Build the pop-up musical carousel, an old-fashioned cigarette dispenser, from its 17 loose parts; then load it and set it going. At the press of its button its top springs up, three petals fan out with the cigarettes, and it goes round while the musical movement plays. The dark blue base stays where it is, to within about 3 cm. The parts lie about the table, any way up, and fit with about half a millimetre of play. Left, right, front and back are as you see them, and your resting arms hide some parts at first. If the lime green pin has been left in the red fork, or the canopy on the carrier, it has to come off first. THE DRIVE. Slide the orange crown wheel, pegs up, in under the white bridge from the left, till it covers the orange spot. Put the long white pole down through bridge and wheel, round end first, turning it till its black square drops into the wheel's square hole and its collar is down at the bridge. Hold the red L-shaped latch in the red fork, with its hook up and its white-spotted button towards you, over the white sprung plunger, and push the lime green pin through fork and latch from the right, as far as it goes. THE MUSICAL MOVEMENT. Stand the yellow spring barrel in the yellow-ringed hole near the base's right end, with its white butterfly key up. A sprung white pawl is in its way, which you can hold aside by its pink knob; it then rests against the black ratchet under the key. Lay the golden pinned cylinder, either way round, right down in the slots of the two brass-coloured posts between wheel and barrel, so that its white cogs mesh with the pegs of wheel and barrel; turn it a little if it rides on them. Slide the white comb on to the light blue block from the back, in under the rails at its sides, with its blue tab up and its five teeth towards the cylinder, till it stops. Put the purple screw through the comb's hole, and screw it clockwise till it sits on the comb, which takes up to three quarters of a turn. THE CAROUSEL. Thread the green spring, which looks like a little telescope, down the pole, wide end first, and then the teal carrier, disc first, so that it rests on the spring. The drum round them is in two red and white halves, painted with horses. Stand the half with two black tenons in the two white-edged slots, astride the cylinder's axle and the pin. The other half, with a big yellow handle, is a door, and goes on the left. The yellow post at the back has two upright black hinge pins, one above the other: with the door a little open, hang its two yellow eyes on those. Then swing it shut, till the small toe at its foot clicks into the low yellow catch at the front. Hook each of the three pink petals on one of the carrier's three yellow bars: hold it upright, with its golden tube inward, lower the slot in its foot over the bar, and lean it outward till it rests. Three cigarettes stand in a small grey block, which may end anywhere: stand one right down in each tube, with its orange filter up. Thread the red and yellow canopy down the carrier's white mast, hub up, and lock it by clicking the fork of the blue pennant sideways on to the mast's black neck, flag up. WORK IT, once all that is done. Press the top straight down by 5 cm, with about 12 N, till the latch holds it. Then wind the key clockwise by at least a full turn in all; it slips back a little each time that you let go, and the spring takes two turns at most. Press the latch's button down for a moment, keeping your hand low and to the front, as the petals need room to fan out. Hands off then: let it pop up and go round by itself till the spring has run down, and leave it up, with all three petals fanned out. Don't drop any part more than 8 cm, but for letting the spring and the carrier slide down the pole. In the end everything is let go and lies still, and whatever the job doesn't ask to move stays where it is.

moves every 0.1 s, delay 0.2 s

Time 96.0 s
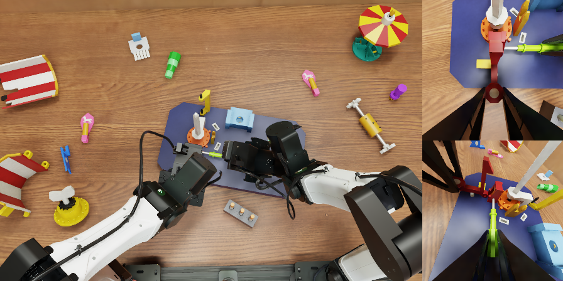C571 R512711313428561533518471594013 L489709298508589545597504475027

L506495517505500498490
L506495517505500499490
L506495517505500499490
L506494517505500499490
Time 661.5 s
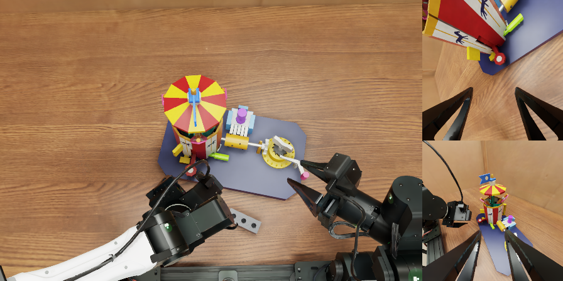C571 R540657289428531562565498576039 L483695288489576564555558440069

hold
hold
hold
hold
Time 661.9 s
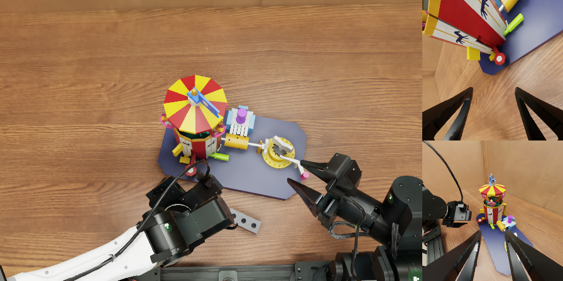C571 R540657289428531562565498576039 L483695288489576564555558440069

hold
hold
hold
hold
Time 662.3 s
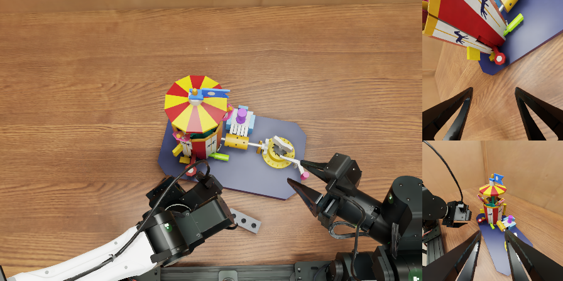C571 R540657289428531562565498576039 L483695288489576564555558440069

hold
hold
hold
hold
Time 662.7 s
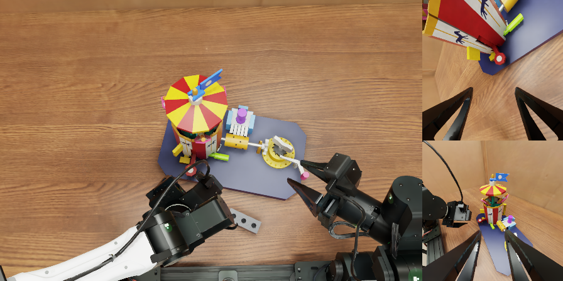C571 R540657289428531562565498576039 L483695288489576564555558440069

hold
hold
hold
hold
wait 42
done
